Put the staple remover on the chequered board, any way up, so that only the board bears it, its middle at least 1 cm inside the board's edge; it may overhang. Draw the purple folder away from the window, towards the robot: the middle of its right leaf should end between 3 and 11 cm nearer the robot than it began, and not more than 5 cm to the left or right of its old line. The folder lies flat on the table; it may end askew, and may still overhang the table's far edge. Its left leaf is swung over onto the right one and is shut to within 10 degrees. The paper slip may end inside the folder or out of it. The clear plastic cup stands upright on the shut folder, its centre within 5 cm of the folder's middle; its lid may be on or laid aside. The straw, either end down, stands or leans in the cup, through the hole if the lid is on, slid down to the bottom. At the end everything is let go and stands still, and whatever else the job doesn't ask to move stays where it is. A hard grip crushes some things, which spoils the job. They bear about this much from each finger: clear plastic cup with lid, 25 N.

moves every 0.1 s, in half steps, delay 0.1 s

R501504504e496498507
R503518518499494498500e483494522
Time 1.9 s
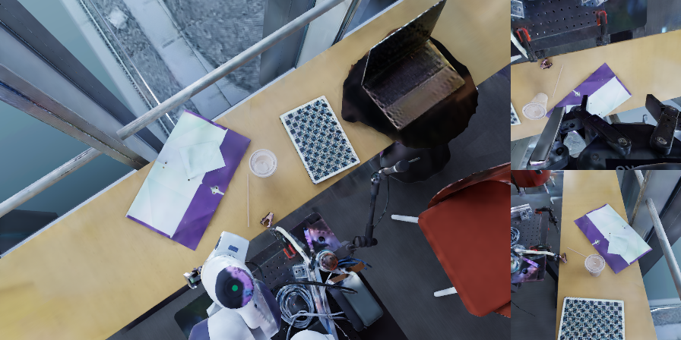C582 R467758229478598503411481459087e550653140

R506542535497486495500e464488550
R513570560498476491500e442482583
R524600587497468489500e419482618
R535630607496462484500e401488650
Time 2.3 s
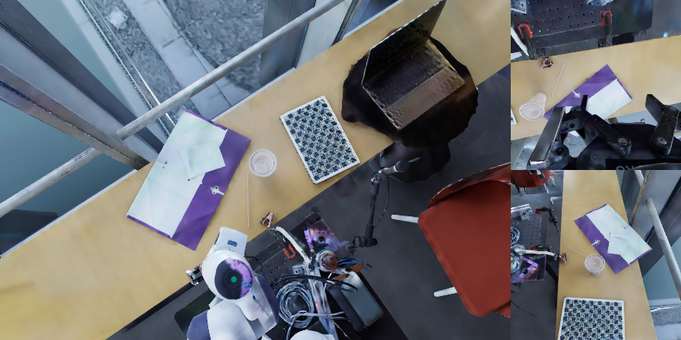C582 R470767234482598500415484450087e544652149

R548658617493458481500e387502675
R562682619492452479500e380520692
R579700613490450478500e380542700
R594710603490448478500e385564697
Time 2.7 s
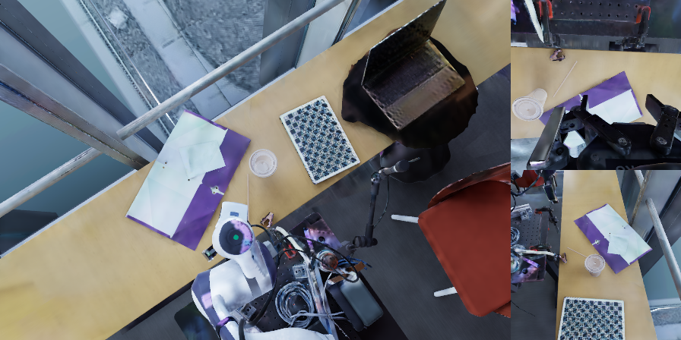C582 R480792248492599492426489433087e530655172

R607712590490446478500e396582688
R612704573489448480500e409596671
R612686559489450480500e424600650
R601660545490456484500e440596624
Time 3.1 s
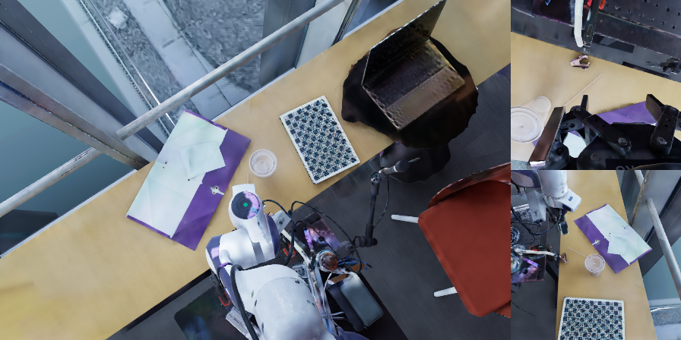C582 R497821256505599485443490418087e518665194

R586626534491462487500e457582596
R559584526494472492500e472560565
R533544522497482495500e485534535
R513516519501488498500
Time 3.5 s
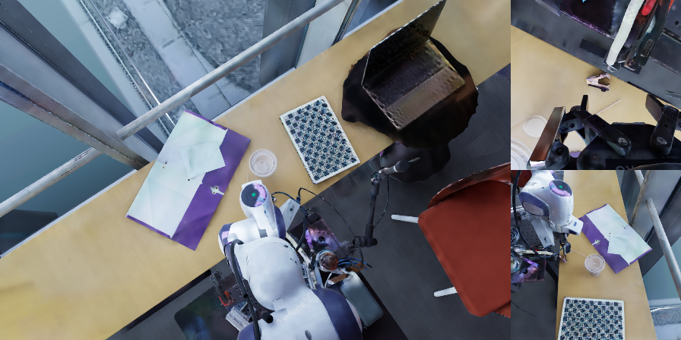C582 R505835258511598481452489413087e513674205

R506500516502492501500
R505494512504494501500
R505494510
R506494508
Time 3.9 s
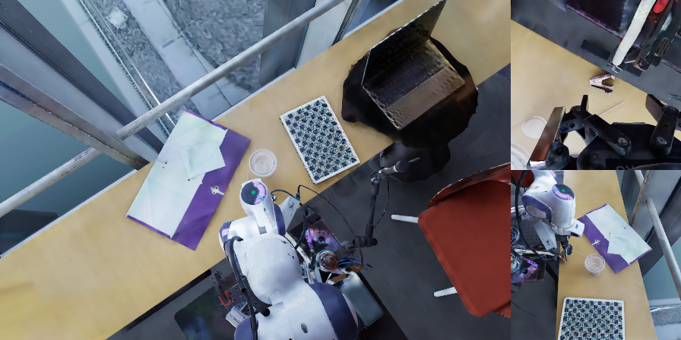C582 R505836260511598482454489412087e512675206

R507494506
R507496504
R504496501
R502496499
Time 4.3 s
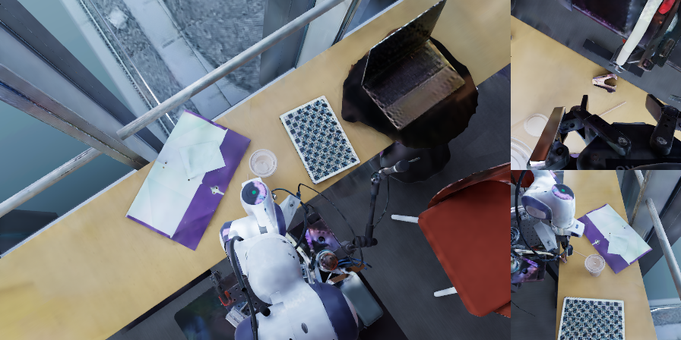C582 R506836261512598483455490411087e512675206

R501496496
R499496496
R499496496
R499496496
R500498494
R502498494
R501500496
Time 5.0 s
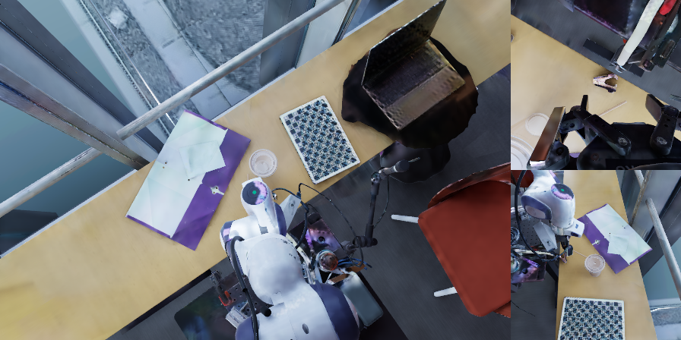C582 R506835260512598483456490411087e512675206

hold
hold
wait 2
R500504500498484501491
R500508500496470505491
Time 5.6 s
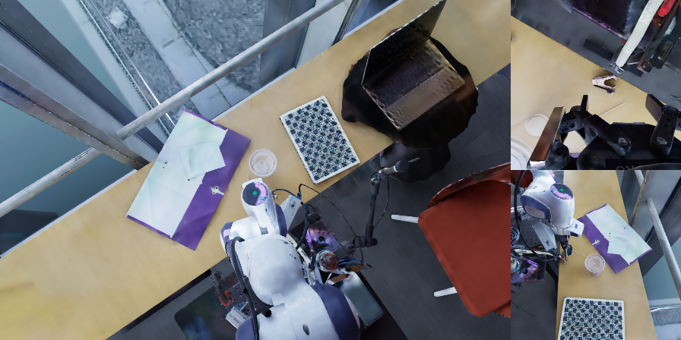C582 R506835260512598483459490409081e513675206

R500510500494458507493
R500514500493452508500
R500516500493450510500
R498518499493450510500
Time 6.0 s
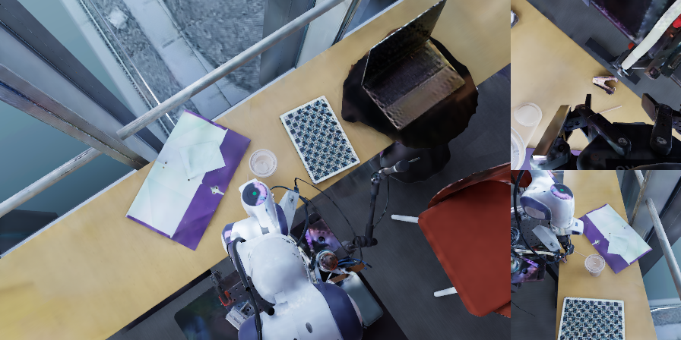C582 R507835260512598483479486403077e514675207

R498520499493448510500
R498522499493448510500
R496524501493448510500
R496526501493448510500
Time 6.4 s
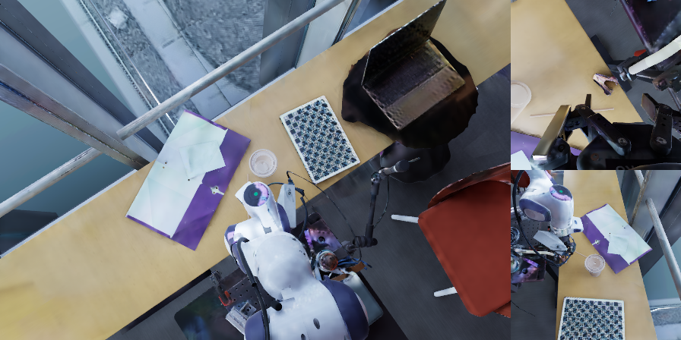C582 R507836260512598483506483402077e517675208

R498528501493448510500
R498528501493448510500
R499530502493448510500
R505532504493448510500
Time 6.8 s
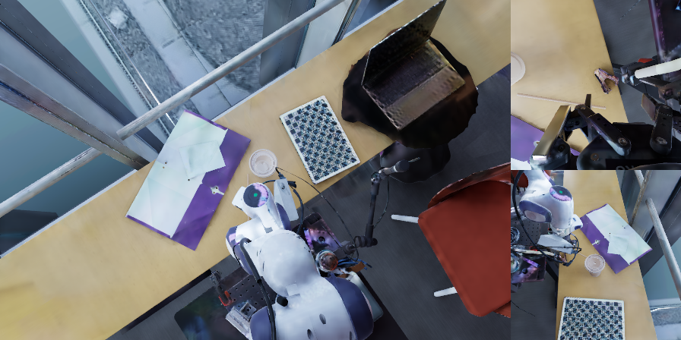C582 R506837260512598484533481407078e519675210

R508536502491448510500
R510540501491448510500
R500500500500500500500
R500500500500500500500
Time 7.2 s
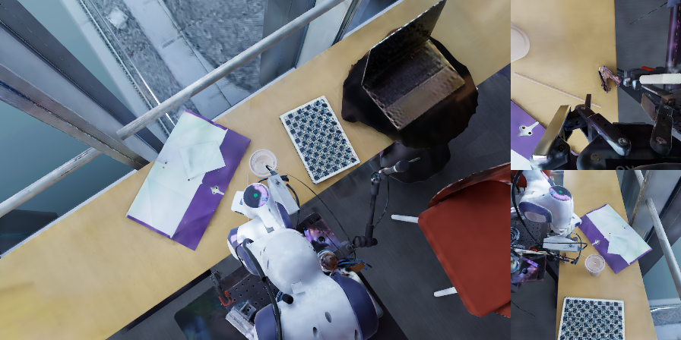C582 R506837260511598485550481415077e521675210

R498490499501506498500
R498490499
R499492498501506498500
R499494496499506498500
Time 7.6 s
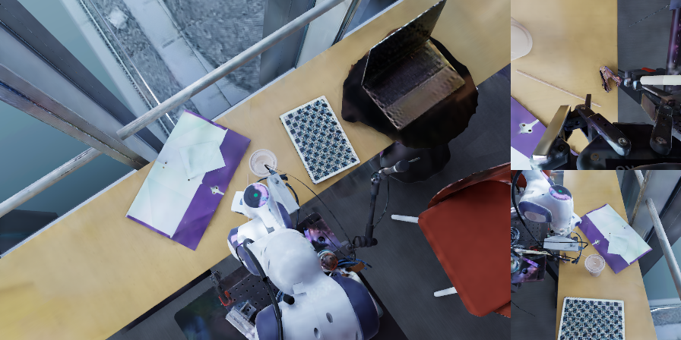C582 R506836261511598485550482415077e521675210

R499498496499506498500
R499500496499506498500
R499500496499506498500
R491500510502520494500
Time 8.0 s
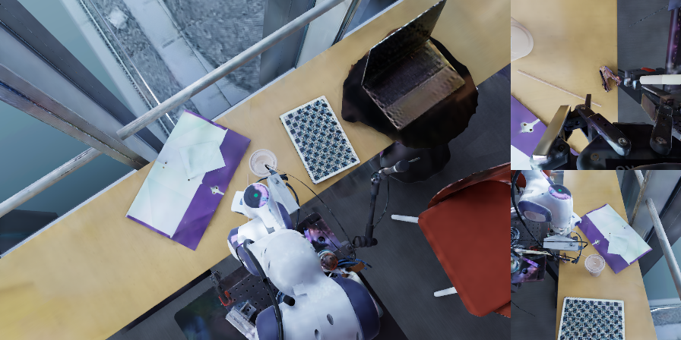C582 R506836261511598485549482415077e521675209

R480498523503534490500
R480502525506544487500
R482506524507548485500
R490514514507550485500
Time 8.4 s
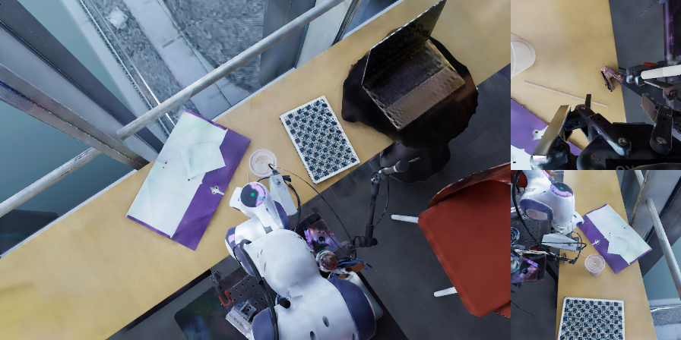C582 R504835263513598487528484405077e518675208

R495522509505552483500
R499528504505554483500
R501530504505554483500
R501530504505554483500
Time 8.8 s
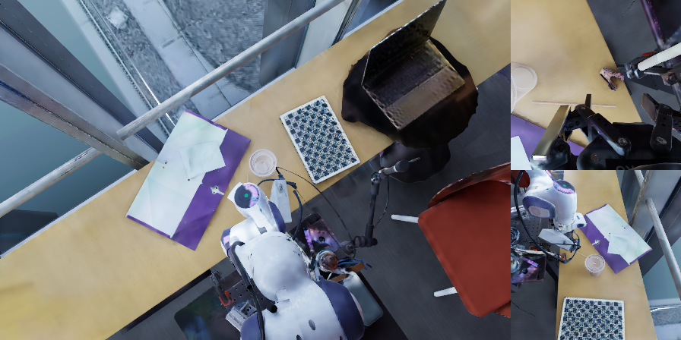C582 R504836262517598488505487401077e513676208

R501528504505554483500
R501528504505554483500
R501530504507554483500
R503532503507552483500
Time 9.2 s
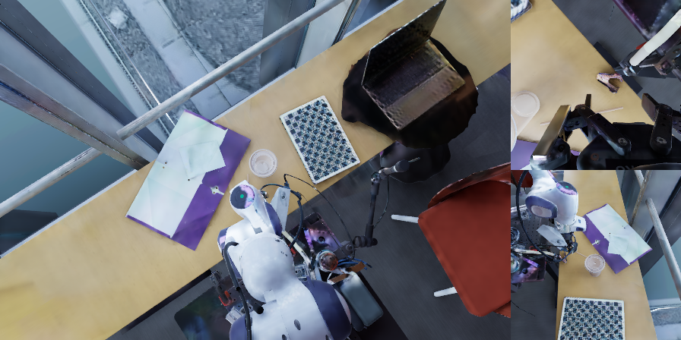C582 R505838261520597487477491403077e508678207

R504536501505552483500
R506544500505552483500
R509552498505552483500
R513560498504538487500
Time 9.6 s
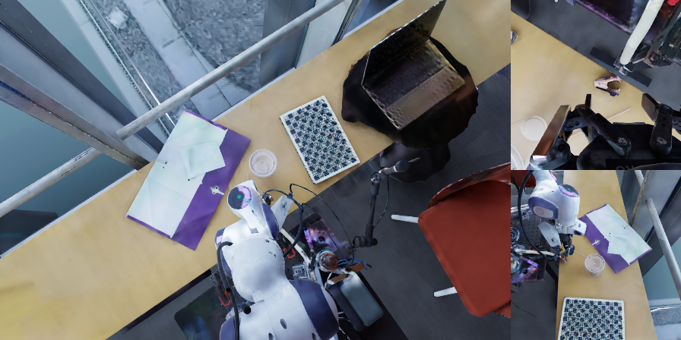C582 R506842260523596485450498413077e504681208

R513562498501524490500
R512560502500512492500
R506546508501506496500
R503542511
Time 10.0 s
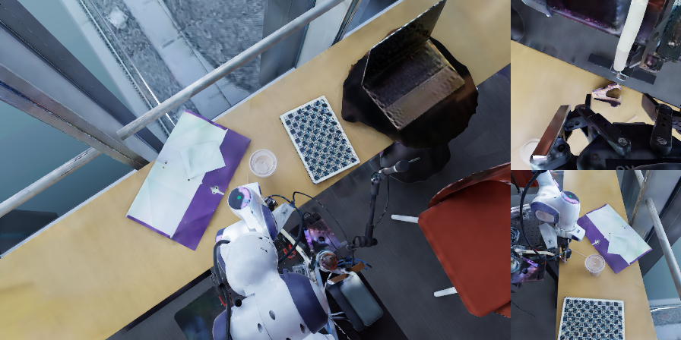C582 R508848257526595482444499417077e501685209

R501540511
R501538511
R501540511
R502540509
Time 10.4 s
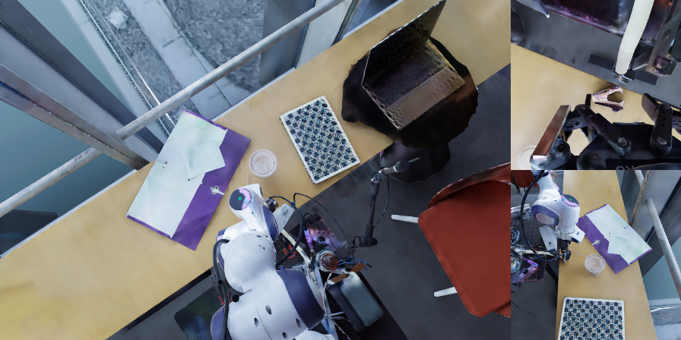C582 R509850257526595483444500417077e500687211

R502540509
R500538508
R497532510
R495528511
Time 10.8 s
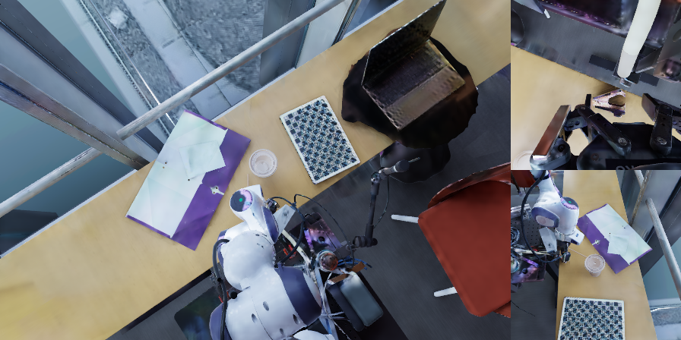C582 R510853257527595483444501417077e499689211

R494524513
R494522513
R494522513
R495522511
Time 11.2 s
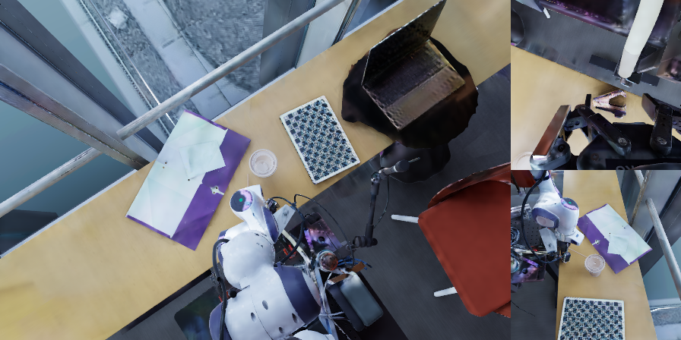C582 R510853257526595483444501417077e499690212

R495520509
R496516505
R497510503
hold
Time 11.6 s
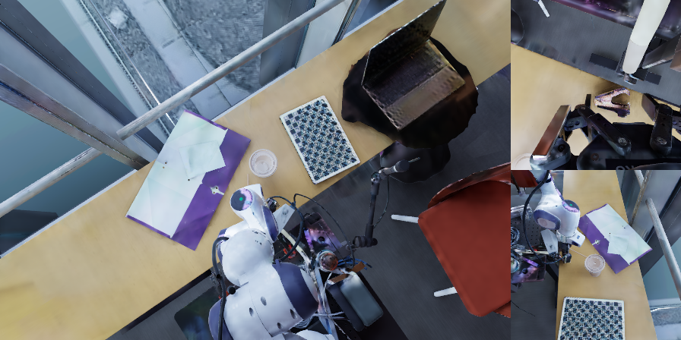C582 R510856258526595483443501418077e499692213

hold
R498494499
R501494498
R501494498
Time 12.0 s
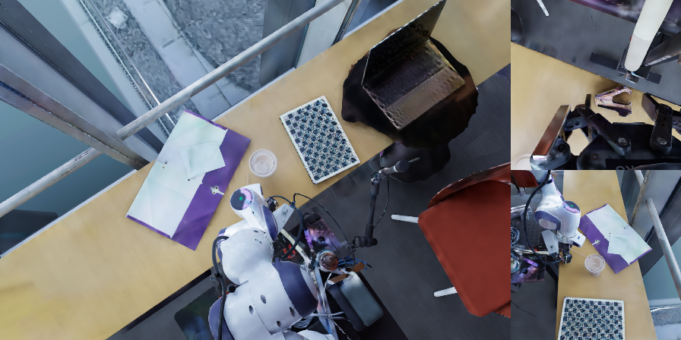C582 R510856259526595483443501418077e498693214

R501494498
R501494498
R501494498
R501494498
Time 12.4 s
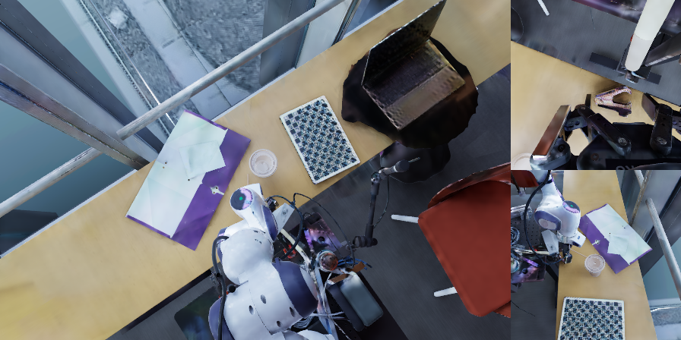C582 R510856259526595483444501417077e499693214

R501494498
R501496496500502500460
R501496496500502500460
R502498494500502500460
R502498492498500499460
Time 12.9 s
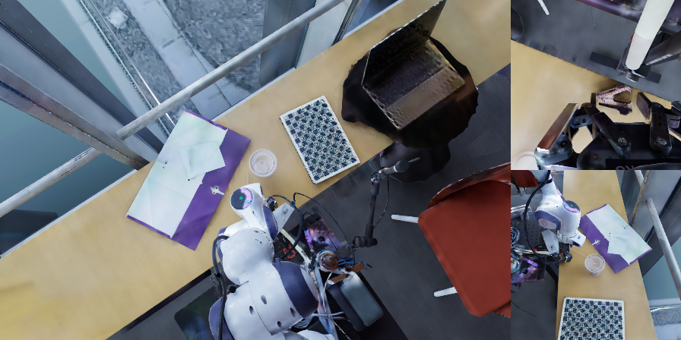C582 R509855260525596484443501418049e499691213

R503504489499500498460
R506508487497500497460
R508514488497500497464
R510522486497500495473e490518505
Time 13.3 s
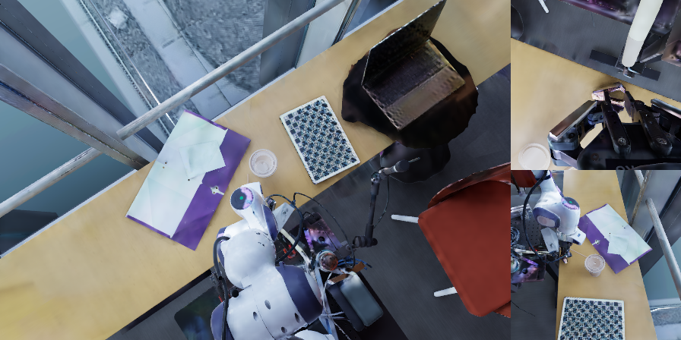C582 R508851260523596485443501418019e500689212

R516530482495500494480
R516530482495500494481
R516530482495500494481
R516530482495500494490
R516530482495500494490
R516530482495500494490
R516530482495500494490
R514506488495500494490
R512484495495500494490
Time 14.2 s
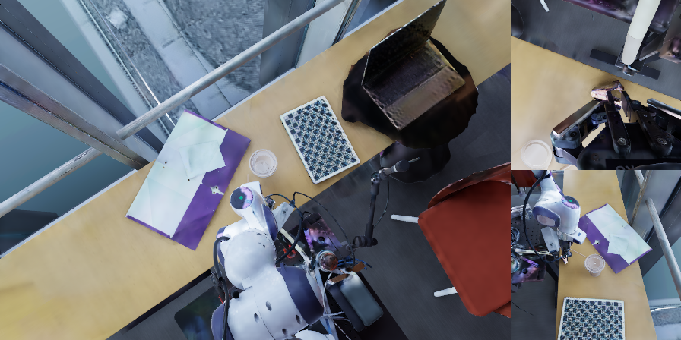C582 R507851260523596485443501418017e501687211

R510460501495500494490
R509442505493498494483
R510452501496498493488
R509468497496496493493
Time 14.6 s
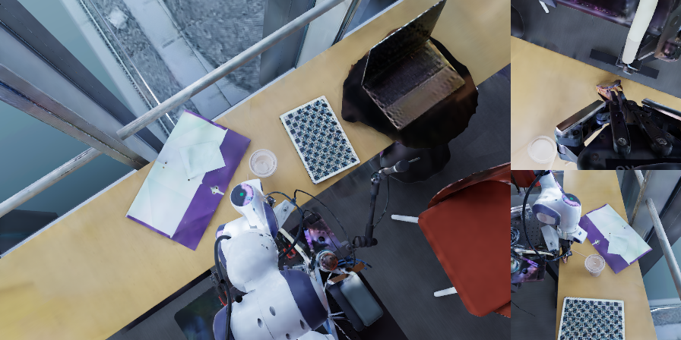C582 R508845262523596484442500419005e502685210

R508482494498496493495
R508492494498496493495
R509494497498498493495
R511492499498498493495
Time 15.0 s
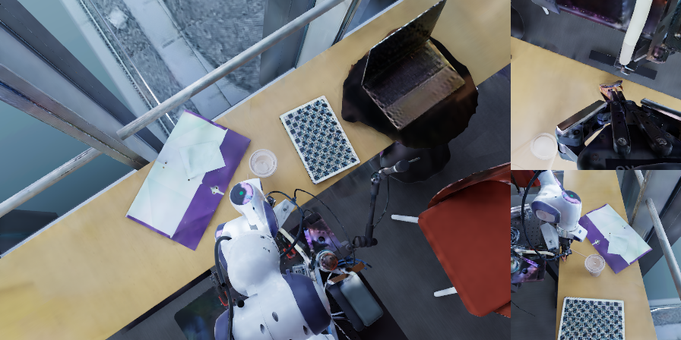C582 R508844261523596483443500418004e502684209

R508494500500498494495
R503494503
R499496502
hold
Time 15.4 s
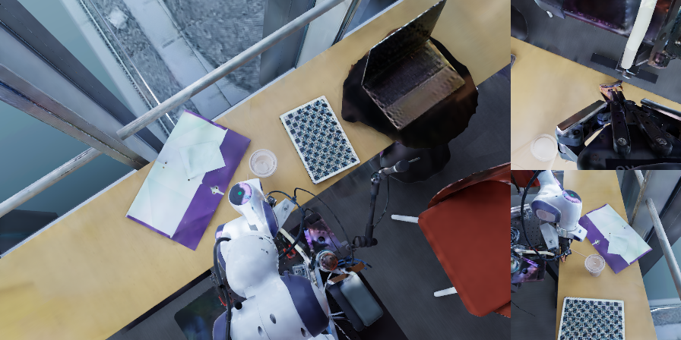C582 R509843261526595483444501417004e501683208

hold
hold
hold
hold
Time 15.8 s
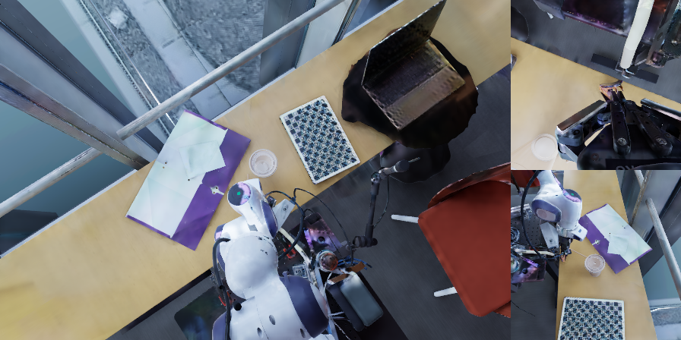C582 R509843261526595483443501418004e501683208

R514488523
R529474544
R542466563
R547462575
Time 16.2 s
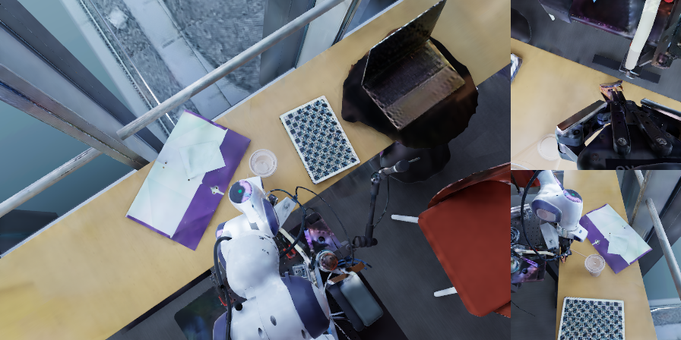C582 R513840266527595484442503419004e503683209

R553470581
R555480581497496503495
R539494560497494503495
R540504560497494503495
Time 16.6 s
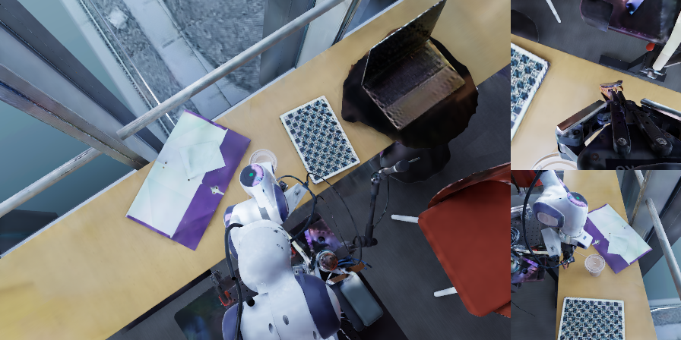C582 R520835276527595484441503419004e507682211

R543512565497492503495
R534518554497492503495
R541522565498494501495
R546524570496494501495
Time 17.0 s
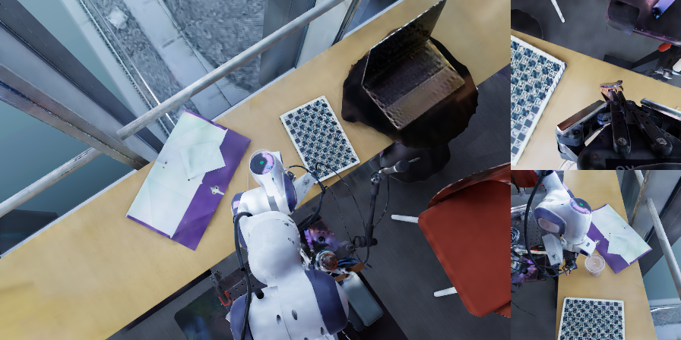C582 R525834283526595484441503419004e510684214

R535524558496492501495
R541524566497492503495
R547526573497492503495
R537524559497494503495
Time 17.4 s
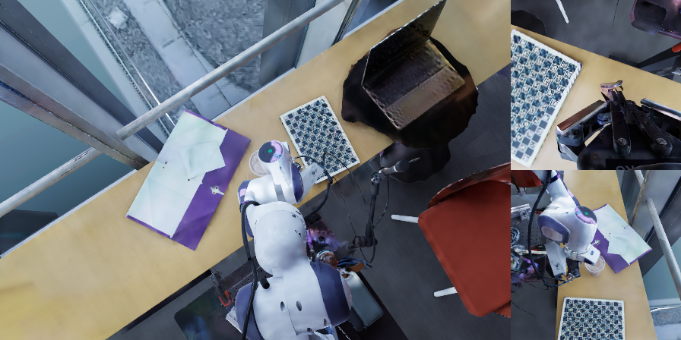C582 R533834292527595484441503419004e513688218

R541526566497494503495
R543526571497494503495
R531526557497494503495
R535528565497494503495
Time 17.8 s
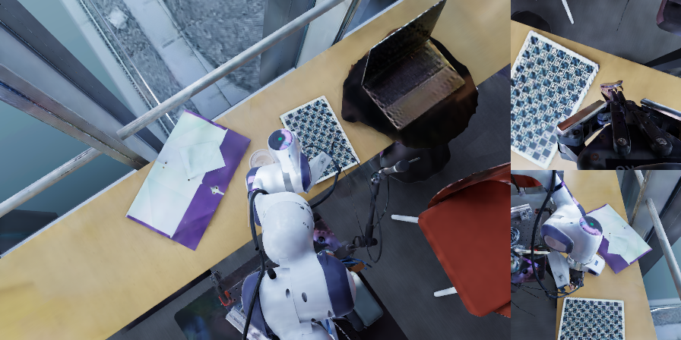C582 R539833300527595484441503420004e516692222

R539530570497492503495
R531530557496492505495
R537530565496494505495
R541532571496494505495
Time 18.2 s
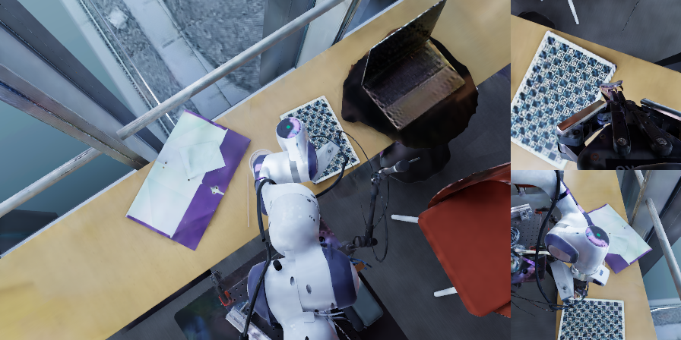C582 R545833307528595484441503419004e518696225

R528532559496494505495
R532534566498494506495
R535534571498494508495
R525534557498494508495
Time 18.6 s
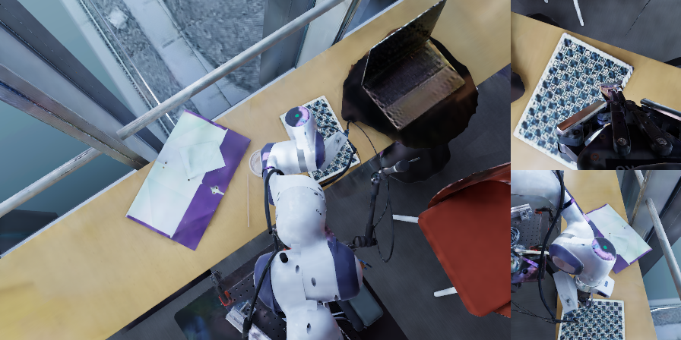C582 R553833316529594484441504419004e522702229

R530536566498494508495
R535538571497494510495
R522540559497494510495
R521548556497494510495
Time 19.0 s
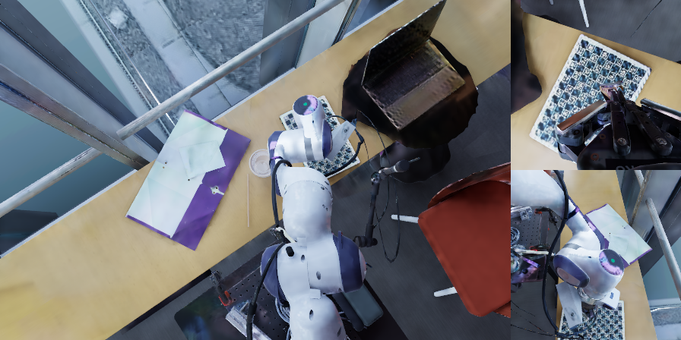C582 R559832323530594483441504419004e526708232

R518556551497494510495
R510568543497494510495
R506578535498494512495
R497576524498494512495
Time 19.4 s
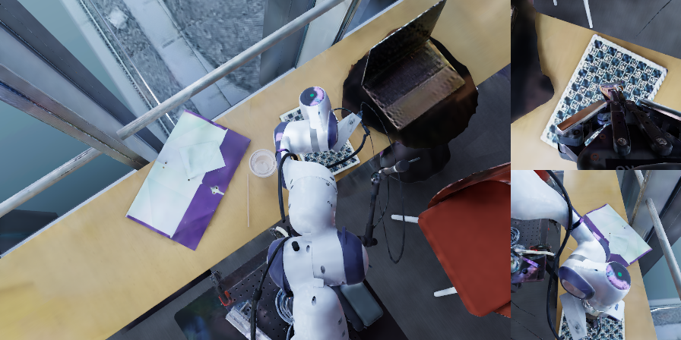C582 R563835329530594483441504419004e529715234

R491570516498494512495
R486558511498494512495
R483548507498494512495
R484540506498494512519
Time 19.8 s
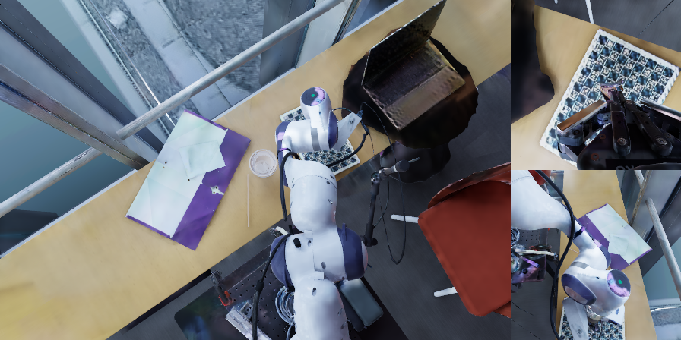C582 R564840330530594483442505419004e530721235

R484536504498496512519
R485534502497496511518
R485534502497496511509
R485536502498496512500
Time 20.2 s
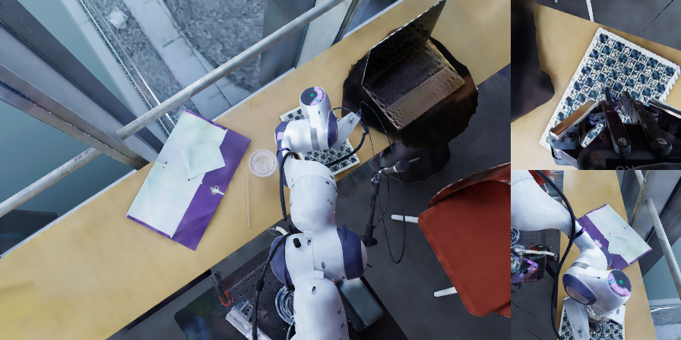C582 R563841330530594483442504419023e531722236

R489532501499496510500
R496524501500496506500
R499512504
R498502506
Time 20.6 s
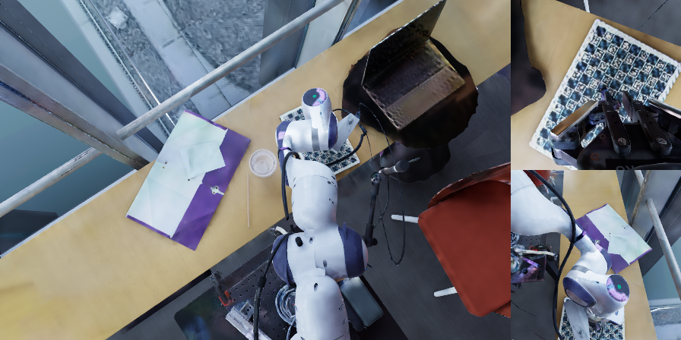C582 R562845330526595482443500418023e532725236

R498496506
R498496506
R499468502
R500440500
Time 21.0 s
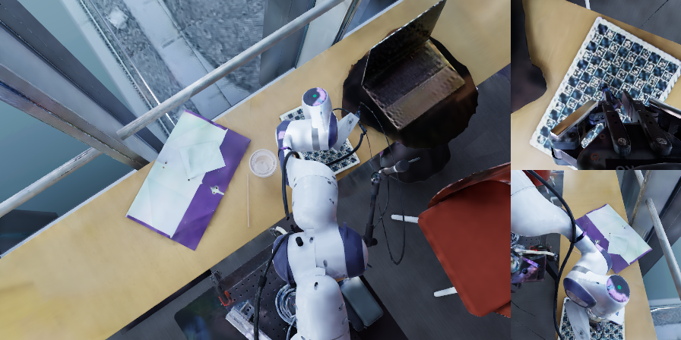C582 R562845331526595483443501418023e532724236

R501414496
R501394490
R502416478
R503444468492502498500
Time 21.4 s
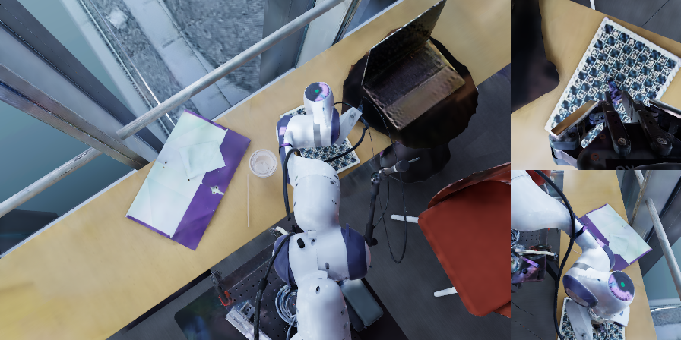C582 R562834335524596487444503417023e532720235

R503470461490502497500
R503488461491502495500
R503492463491502495500
R503490468493502496500
